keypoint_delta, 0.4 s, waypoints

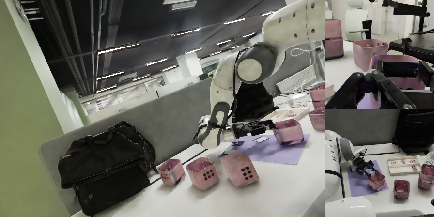R 426 301 739, 91 -1 -42, -42 0 -91, 53. Camera 399, -3 7 100, 93 36 0

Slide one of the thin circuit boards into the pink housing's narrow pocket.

R501499500504502509494501489
